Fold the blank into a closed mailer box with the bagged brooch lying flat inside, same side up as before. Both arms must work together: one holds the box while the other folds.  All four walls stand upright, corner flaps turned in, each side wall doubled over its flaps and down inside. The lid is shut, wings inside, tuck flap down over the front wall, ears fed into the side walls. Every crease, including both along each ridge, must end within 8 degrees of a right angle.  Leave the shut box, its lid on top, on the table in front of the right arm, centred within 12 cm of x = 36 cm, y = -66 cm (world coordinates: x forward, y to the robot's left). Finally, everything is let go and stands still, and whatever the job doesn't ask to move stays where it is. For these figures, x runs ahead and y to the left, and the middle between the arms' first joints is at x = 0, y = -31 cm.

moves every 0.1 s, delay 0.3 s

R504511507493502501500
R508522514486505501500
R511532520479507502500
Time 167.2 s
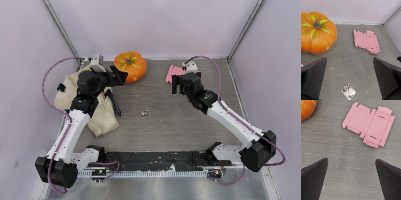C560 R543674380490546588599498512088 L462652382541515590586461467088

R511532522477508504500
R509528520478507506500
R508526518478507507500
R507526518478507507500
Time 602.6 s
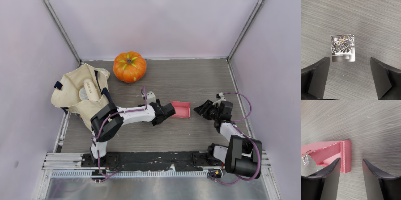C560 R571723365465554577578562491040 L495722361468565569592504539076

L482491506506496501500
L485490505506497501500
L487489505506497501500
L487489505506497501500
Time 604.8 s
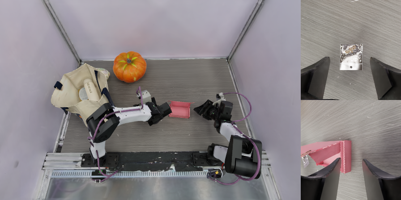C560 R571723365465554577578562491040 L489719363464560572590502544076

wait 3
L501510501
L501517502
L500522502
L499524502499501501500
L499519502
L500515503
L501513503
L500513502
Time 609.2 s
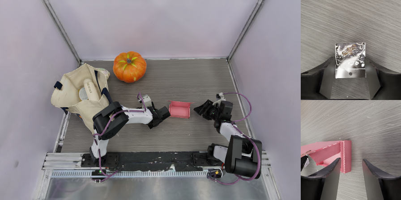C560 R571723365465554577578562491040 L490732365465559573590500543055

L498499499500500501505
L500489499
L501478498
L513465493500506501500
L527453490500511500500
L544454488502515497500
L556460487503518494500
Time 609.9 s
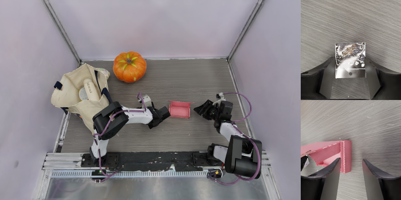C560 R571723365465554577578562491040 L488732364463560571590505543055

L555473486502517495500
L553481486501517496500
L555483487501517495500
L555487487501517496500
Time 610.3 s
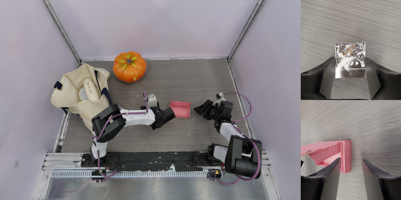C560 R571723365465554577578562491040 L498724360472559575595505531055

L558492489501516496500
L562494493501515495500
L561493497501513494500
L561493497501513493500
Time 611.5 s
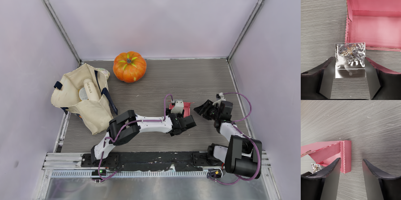C560 R571723365465554577578562491040 L532724354499561579600508496055

L528489499501504493500
L530489499501504493500
L530490499501503493500
L529491498501503493500
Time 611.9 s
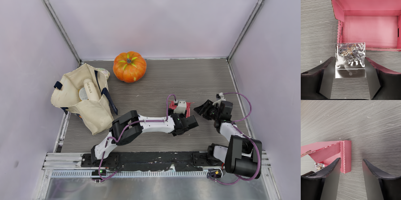C560 R571723365465554577578562491040 L535725354500561579599508494055

L526490498501503493500
L521490497501503494500
L519489496501503494500
L519488497501502493500
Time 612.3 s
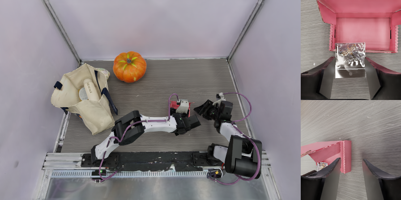C560 R571723365465554577578562491040 L539726355502561579599507492055

L519488497501502493500
L519489497501502493500
L517490497501502494500
L513493498501501495500
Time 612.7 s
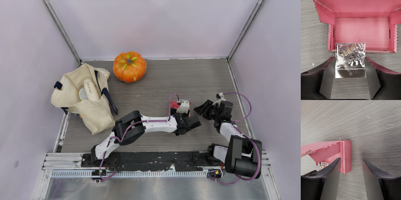C560 R571723365465554577578562491040 L539726355502561579599507492055

L507497500
L502499501
hold
hold
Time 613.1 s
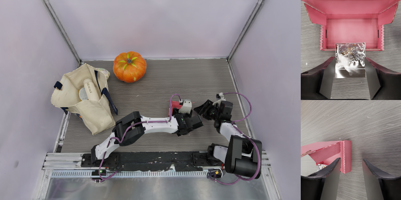C560 R571723365465554577578562491040 L543723354506560580599502490055

hold
L499501501
hold
hold
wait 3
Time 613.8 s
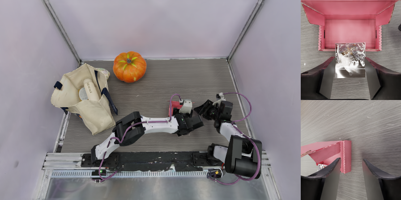C560 R571723365465554577578562491040 L544723354507560580599502490055

L500500512
L501501521
L502502523500499500500
L501502527
L500501525
L501500521
L502499517
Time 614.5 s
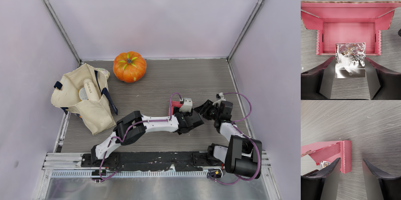C560 R571723365465554577578562491040 L545724357507560580600501491055

L502499513
L501500512
L501500513
L501500514
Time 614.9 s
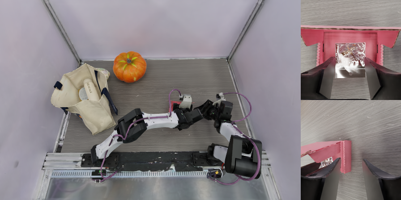C560 R571723365465554577578562491040 L545725363506560580600501492055

L501500513
L500500511
L500501510
L500500508
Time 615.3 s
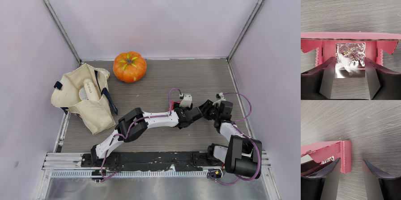C560 R571723365465554577578562491040 L545725365506560580600502491055

L500499507
L500498507
L500498506
L500498506
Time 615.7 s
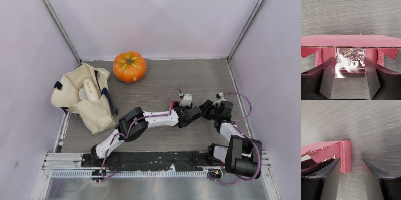C560 R571723365465554577578562491040 L545726366506560579600502491055

L499498506
L499498506
L499499504
hold
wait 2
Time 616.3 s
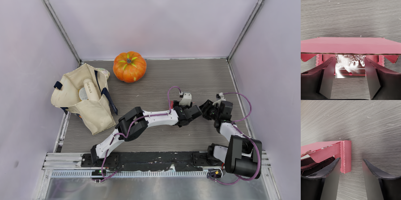C560 R571723365465554577578562491040 L545726367506560580600502491055

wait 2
L501501501500502500500
L501501503500503500500
L501502502500503500500
L498503502
L496504501
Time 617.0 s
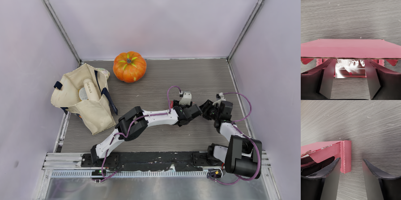C560 R571723365465554577578562491040 L546725368507560580599501490055

L494505500
L493505500
L493506500
L493505500
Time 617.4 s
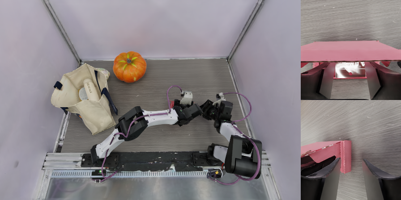C560 R571723365465554577578562491040 L547725368510560580599500488055

L495502500
L498499500
L500497499
L501496499
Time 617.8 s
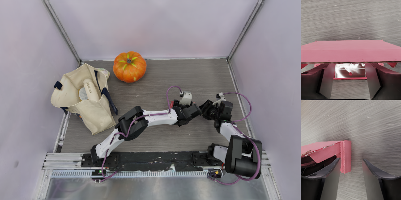C560 R571723365465554577578562491040 L546727369508560579599502488055

L501496500
L501497500
L501497500
L501497500
L501497500
L501497500
L501497500
L501497500
L501497500
L501497500
L501497500
L501497500
L500497500
L501497499
L500497500
L500497500
L500502500
L501505500
L501508500
L500511500
L499514500
L499516499
L499516499
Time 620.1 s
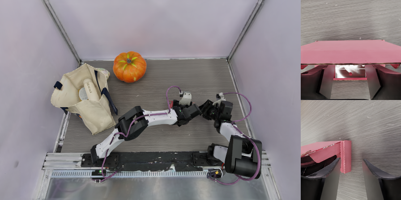C560 R571723365465554577578562491040 L546727369509560579599501488055

L499516500
L498516499
L497516499
L497516499
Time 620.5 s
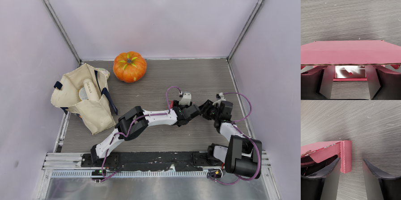C560 R571723365465554577578562491040 L546728369509560580599500488055

L497515499
L497515499
L497515499
L497514499
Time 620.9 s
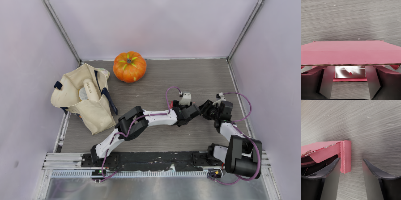C560 R571723365465554577578562491040 L546728369510559580599500488055

L498512499
L498511499
L498509499
L499506499
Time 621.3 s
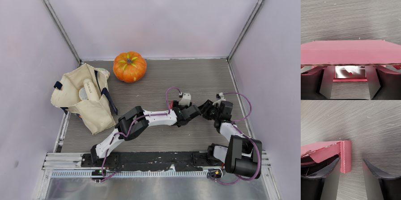C560 R571723365465554577578562491040 L546729369510559580599500488055

hold
hold
hold
L500499500500500500514
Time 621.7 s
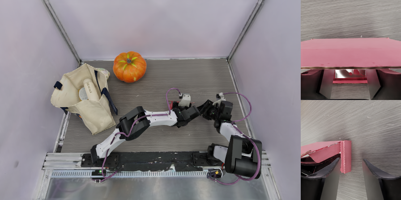C560 R571723365465554577578562491040 L545732369509560579599501488055

L500500500500500500509
L500500500500500500507
hold
hold
